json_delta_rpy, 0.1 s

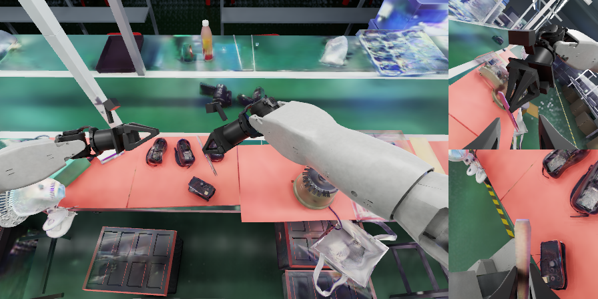R 576 -144 214, -8 75 -66, 70 -43 -57, 10. L 586 -2 277, 19 -98 3, -72 -12 68, 31. Camera 229 -206 766, 53 2 -85, 3 -100 0

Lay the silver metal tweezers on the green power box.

{"right": {"position": {"x": -2.6, "y": 8.2, "z": 3.4}, "rotation": {"roll": 2.4, "pitch": 0.3, "yaw": 0.1}, "grip": 0.00}, "left": {"position": {"x": -0.2, "y": -2.0, "z": 1.4}, "rotation": {"roll": -2.8, "pitch": 0.3, "yaw": -0.3}}}
